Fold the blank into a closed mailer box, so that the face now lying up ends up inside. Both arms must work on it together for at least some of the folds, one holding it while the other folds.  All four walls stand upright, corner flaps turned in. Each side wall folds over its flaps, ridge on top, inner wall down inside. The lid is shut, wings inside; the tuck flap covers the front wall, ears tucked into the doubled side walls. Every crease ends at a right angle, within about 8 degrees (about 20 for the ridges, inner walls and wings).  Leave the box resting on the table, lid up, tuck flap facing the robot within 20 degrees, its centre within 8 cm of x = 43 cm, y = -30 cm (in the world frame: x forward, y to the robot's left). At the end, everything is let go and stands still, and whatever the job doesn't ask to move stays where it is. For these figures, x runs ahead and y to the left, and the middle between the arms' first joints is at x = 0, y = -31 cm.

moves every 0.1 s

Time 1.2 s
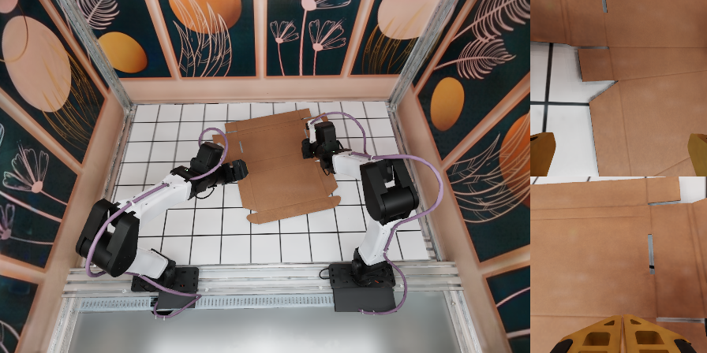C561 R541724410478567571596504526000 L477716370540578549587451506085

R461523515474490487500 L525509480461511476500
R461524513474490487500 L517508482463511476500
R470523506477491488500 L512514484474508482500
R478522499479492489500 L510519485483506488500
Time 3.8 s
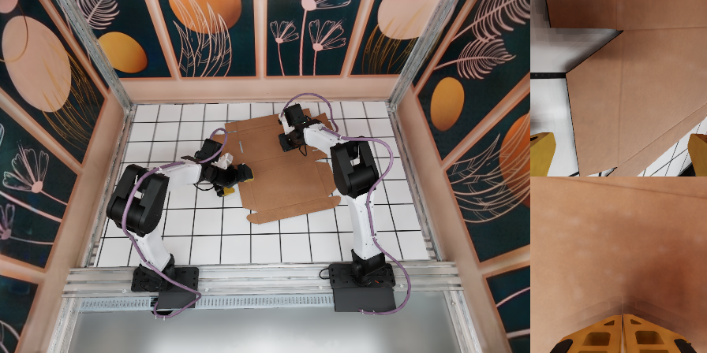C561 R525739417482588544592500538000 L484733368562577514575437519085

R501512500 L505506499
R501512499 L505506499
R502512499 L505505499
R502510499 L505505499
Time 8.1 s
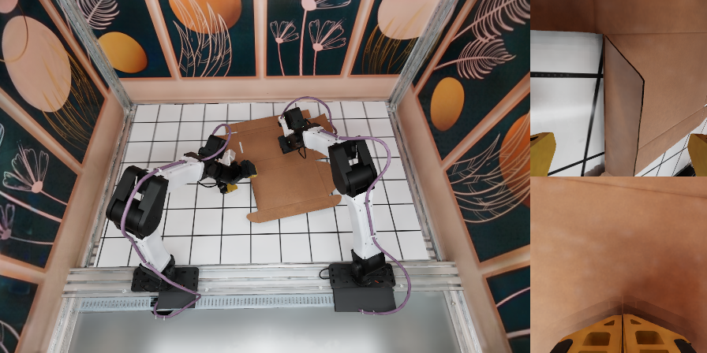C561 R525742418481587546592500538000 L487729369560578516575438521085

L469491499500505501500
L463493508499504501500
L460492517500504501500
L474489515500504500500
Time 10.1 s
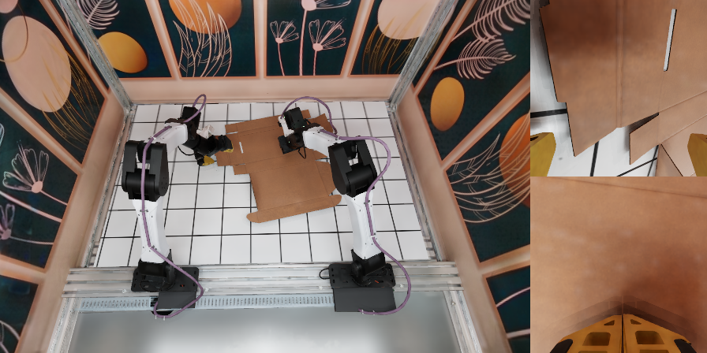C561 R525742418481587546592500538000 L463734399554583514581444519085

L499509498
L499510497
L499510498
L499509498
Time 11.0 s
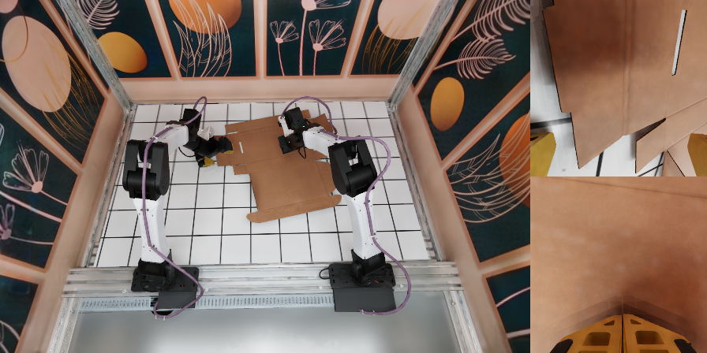C561 R525742418481587546592500538000 L463737399554583514581444519085

L499503497
L499502497
L499502498
L498502498
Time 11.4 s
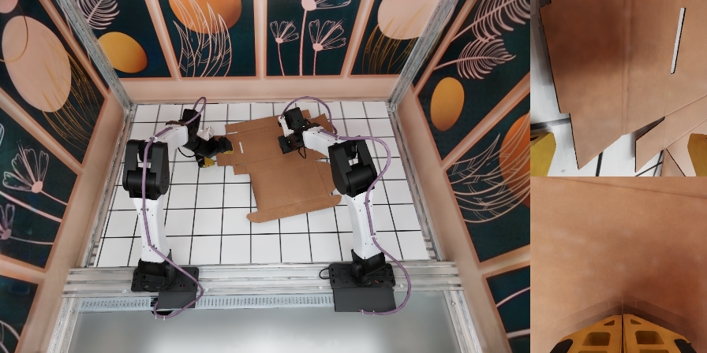C561 R525742418481587546592500538000 L463737399556582513580443518085

L498502498
L499502498
L499502498
L499502499
L499502499
L499502499
L499502499
R500502500 L500501497
R500503500 L500500496
R500503500 L503500497
R500503500 L506500497
R500503500 L508500498
R500503499 L510500499
R501503499 L510497500
R501504499 L512495500
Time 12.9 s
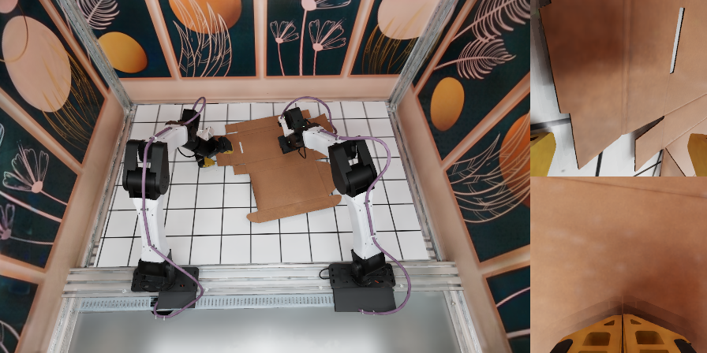C561 R525742418481587546592500538000 L463736399556582513579442518085

R501504499 L515492501
R501504499 L518488502
R501504499 L519485504
R501504499 L518481506
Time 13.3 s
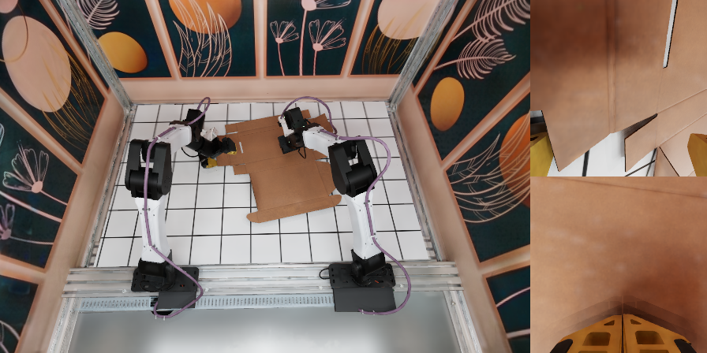C561 R525742418481587546592500538000 L467736398556582511580443519085

R501504499 L516479508
R501504499 L515476510502498501500
R501504499 L512479509503498501500
R501504499 L509482508503499501500
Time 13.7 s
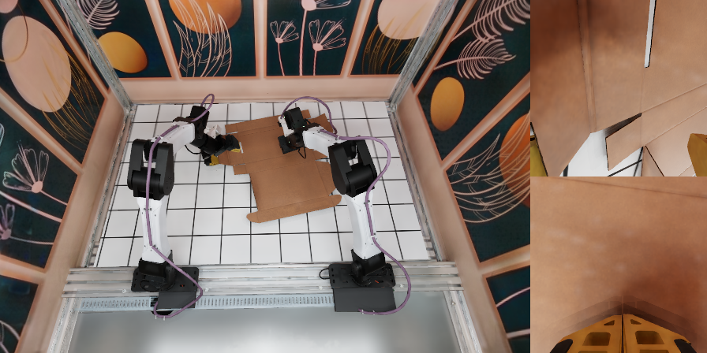C561 R525742418481587546592500538000 L470734399556582510580443519085

R501489499 L496477503
R501474499 L484468501503499501500
R500460500 L489445503504499501500
R500447501 L495421508506499500500
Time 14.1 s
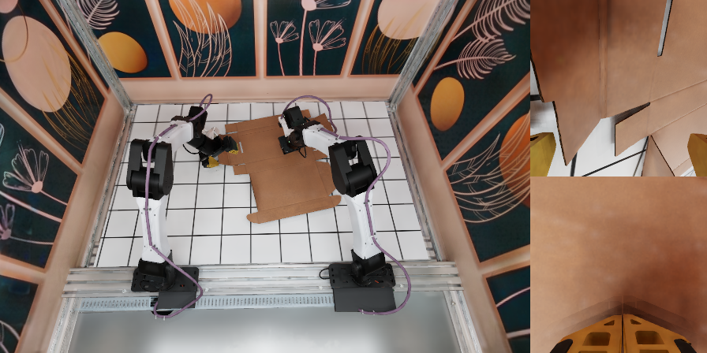C561 R526741416484590540592500538000 L468732397555583506580445523085

R498441506504500502500 L507416512511502502500
R496437509507500504500 L515423509514506504500
R515436495503500508500 L529447506519513511460
R535435479498500513500 L542466508524520517460
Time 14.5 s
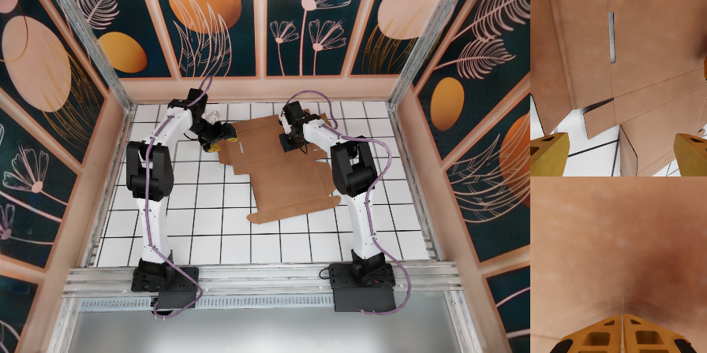C561 R527738414486592536592499538000 L470718402553584511583446515066

R553432463492499518500 L557478514529524521460
R564431456489499523500 L563485523532525522460
R556439454487497525540 L561496530532524523463
R544449450484495526540 L556503534533523523484
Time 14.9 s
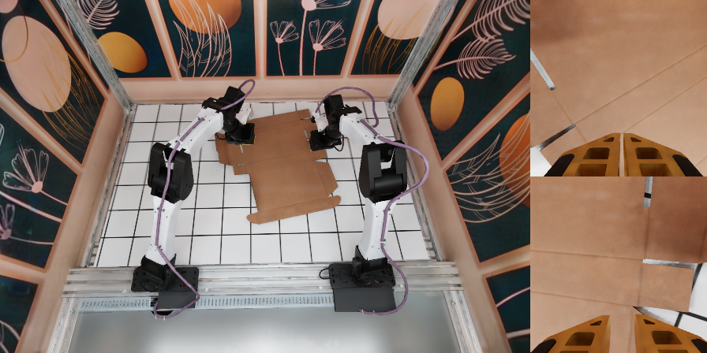C561 R550727404476594522594517530014 L491717403540590517591463479000

R530458451482493527540 L543503534535523522500
R522461454482492527540 L533499532537523521500
R512460466483493528539 L519505529531516514500
R506466474483494528520 L511516526524509508500
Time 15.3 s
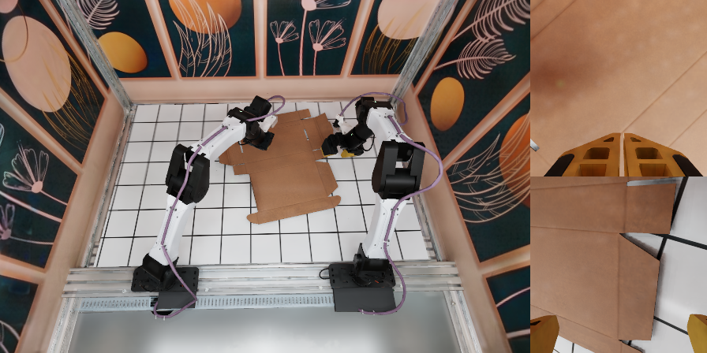C561 R565722391455589498587544523083 L503727407527591530585492449000

R498482480484495524500 L505524520516503504500
R491491482487496521500 L505520520513500500500
R487498488494498516500 L508504520512499498500
R488502495500499512500 L509491518512499497500
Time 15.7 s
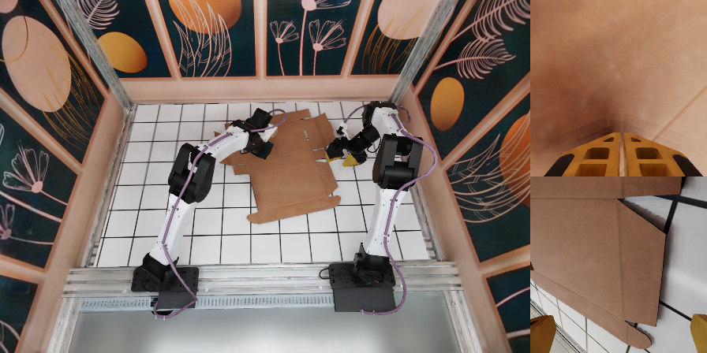C561 R567727386444581481580559515085 L502738408524591533584497446000

R490495500504500510500 L509483517511499497500
R491491503506501508500 L508482515510499497500
R492487506507501507500 L507482513509499498500
R492484507507501507500 L506483512509499498500
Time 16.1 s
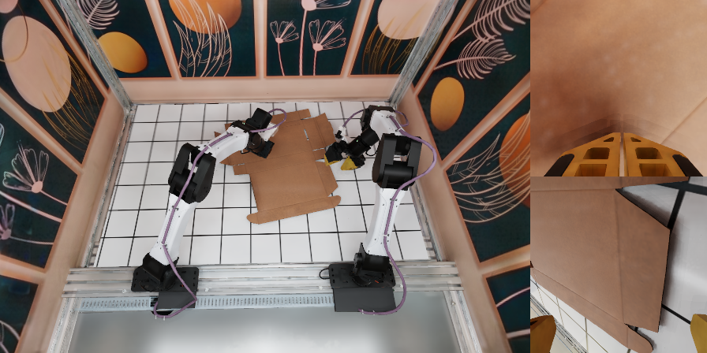C561 R566729384443579479578561514085 L503738409525590536584498446000

R492483507507501507500 L505484510508499498500
R492483507507501507500 L504486508506499498500
R493484506507501505500 L503486505504499499500
R495485505506501504500 L502486503503499499500
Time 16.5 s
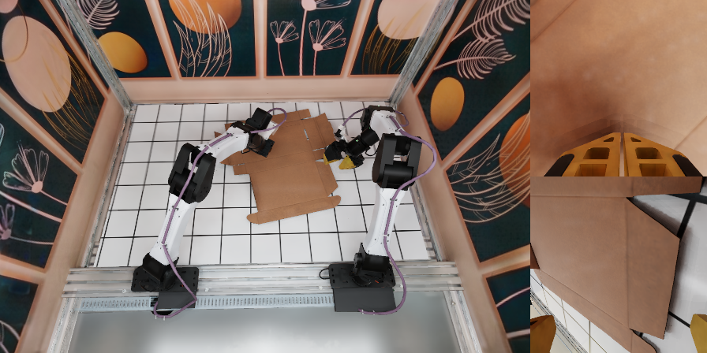C561 R564729385439577481576564515085 L503738412524589540585500447000

R497486503505501502500 L502487502
R499487503504500501500 L503487501
R500490502 L503488501
R501496500 L503489501
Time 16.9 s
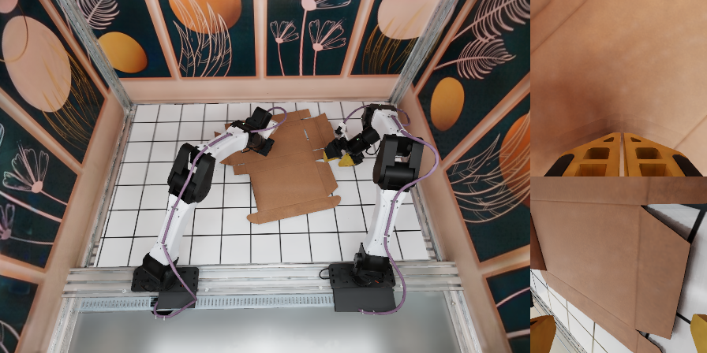C561 R564725386438577484574564518085 L503736412524588541585501447000

L503493500
L502497500
hold
hold
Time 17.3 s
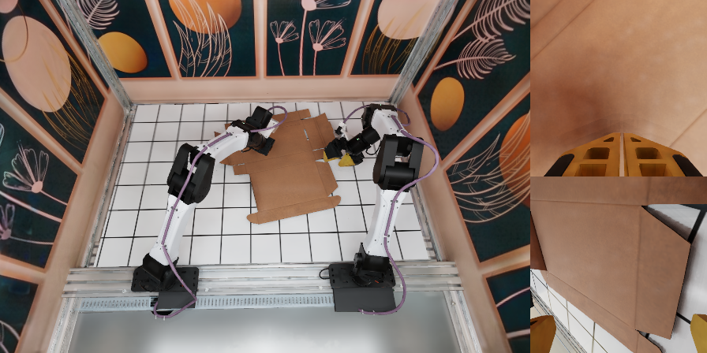C561 R564725386438577484574564518085 L503734412525587542585501447000

hold
R498508498 L500506500
R495515496 L500512500
R494520495500501499500 L500516499
R493521496 L500519499
R494517499 L499523498
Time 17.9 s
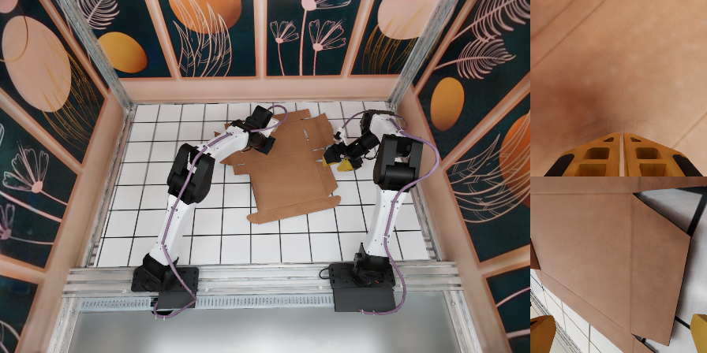C561 R563730384438576483574565517085 L504734413526586543585501448000

R494512502 L498525496
R494510503 L497528494497501501500
R495511503 L497530494497501501500
R496512502 L497531494496501502500
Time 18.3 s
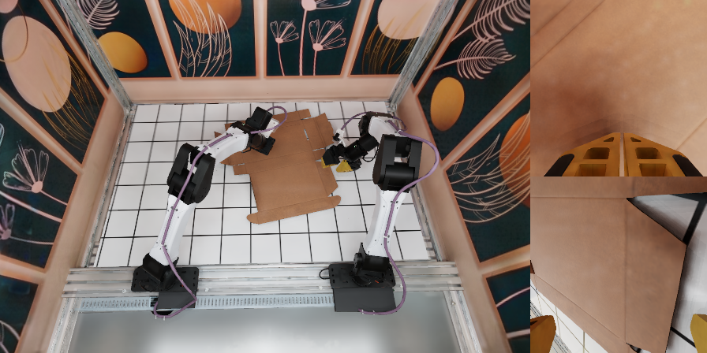C561 R563732384438577485575564518085 L504735413526586544585501448000

R496511501 L497528494497501502500
R496511500 L497529495497501502500
R496513499 L497532494496501502500
R496512499 L496532494496501502500
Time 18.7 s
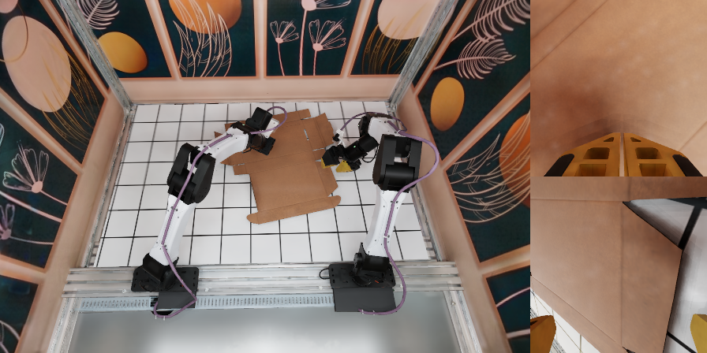C561 R563733385438577486575564519085 L505735414527585545585500448000

R496511499 L496532493496501502500
R496510499 L496532492495501503500
R495510498497501500500 L495531492495501503500
R495510498497501500500 L496530493495501503500
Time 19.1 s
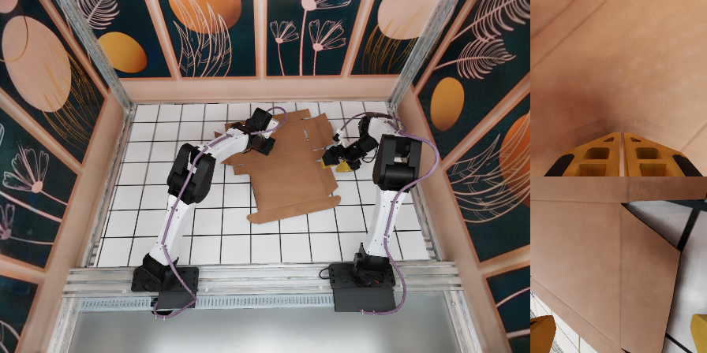C561 R563734385438577486575563519085 L505736414527585545585500448000

R495510498497501500500 L496530492495501503500
R496509498 L496529493495501502500
R497508498 L496527493495501502500
R499506499 L498517496497500501500
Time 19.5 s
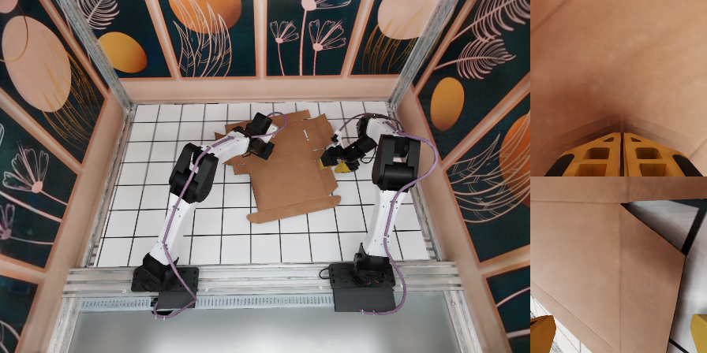C561 R562735385438577486575563518085 L504742412525587542585500448000

R500506499 L499505499
R500505499 L499505499
R500504499 L499505498
R500502499 L499505498
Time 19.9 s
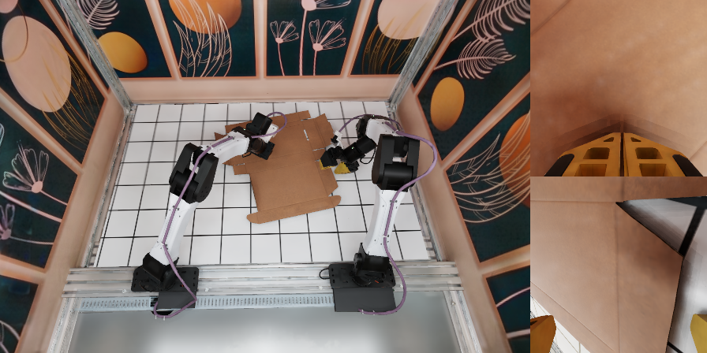C561 R562736384438577485575564517085 L504742412526587543585500448000

L498505498
L498505498
L499505498
L499505497
L499504497
L498504498
R500500500 L499503499
R500499500 L500502500
R498499499 L501502499
R495499498 L501502499
R492499498 L501502500
R490499497 L500502500
R490498497 L500502500
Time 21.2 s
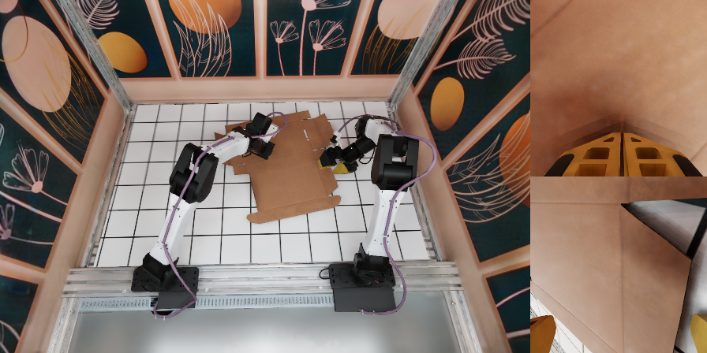C561 R560736384437576485575565516085 L504742413526586543585500448000

R490496497 L500502499
R489493496 L500502499
R488489496 L499502498
R483484495 L499502498
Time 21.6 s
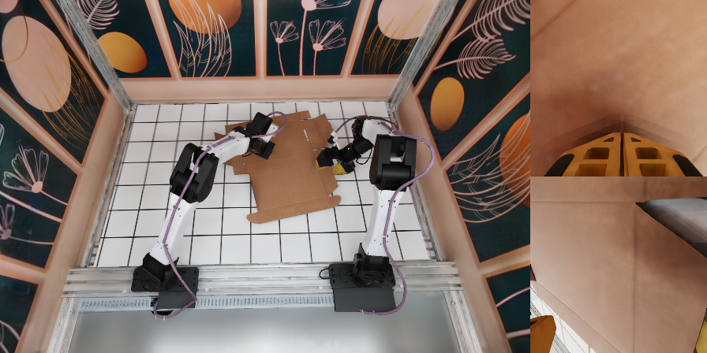C561 R557735383437575483574566515085 L504742413526586543585500448000

R480479495502499498500 L499502498
R479476496503500498500 L499502498
R480473498505500498500 L499502498
R483474501506501499500 L499502498
